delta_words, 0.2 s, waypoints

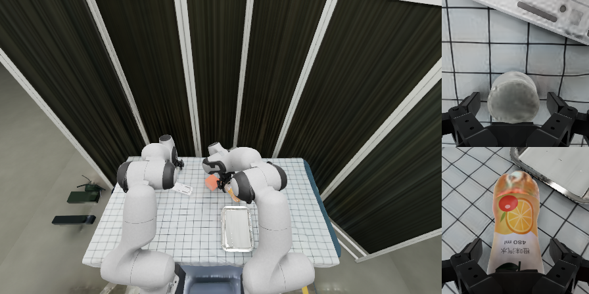R 77 1100 614, 34 84 -43, -79 0 -62, 85. L -322 1120 778, 0 100 1, -100 0 -2, 85. Camera 1138, 1 75 67, 100 -1 0

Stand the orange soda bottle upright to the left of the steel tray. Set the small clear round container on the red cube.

R right 0 close 1 L left 1 up 3 near 2 tipaway 0 open 1
